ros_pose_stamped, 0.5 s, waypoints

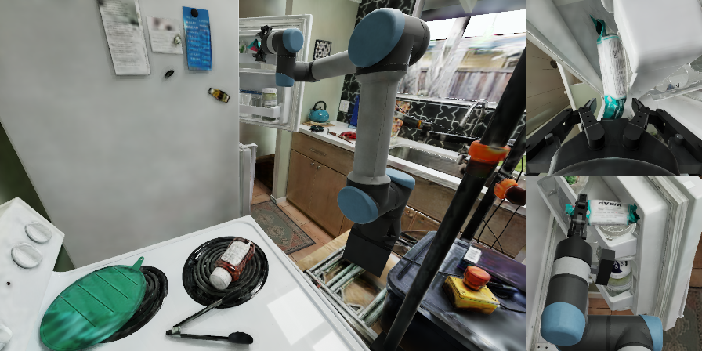R 709 -75 626, 95 -32 0, 6 17 -98, 70. Camera -79 753 518, 58 -68 -44, -75 -67 5
pose: {position: {x: 0.7090, y: -0.0753, z: 0.6257}, orientation: {x: -0.358, y: 0.609, z: -0.534, w: 0.464}}
gripper: {position: 0.0700}

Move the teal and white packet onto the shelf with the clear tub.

pose: {position: {x: 0.6823, y: -0.0645, z: 0.6260}, orientation: {x: -0.358, y: 0.609, z: -0.534, w: 0.464}}
gripper: {position: 0.0697}
